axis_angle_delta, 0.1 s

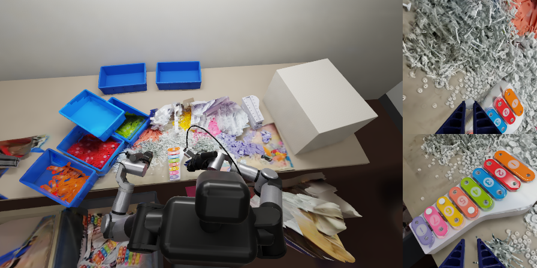R 377 130 101, 20 69 -70, 89 -43 -17, 15. L 394 349 110, 52 -2 -85, 79 -38 49, 10. Camera -49 38 1284, 48 0 -88, 4 -100 2

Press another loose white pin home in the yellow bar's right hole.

right position: 0.7 -3.0 0.5; rotation: -0.59 0.64 -0.49 6.2; gripper: 1.6
left position: 0.1 -1.6 0.2; rotation: 0.55 -0.46 -0.69 6.4; gripper: 0.0
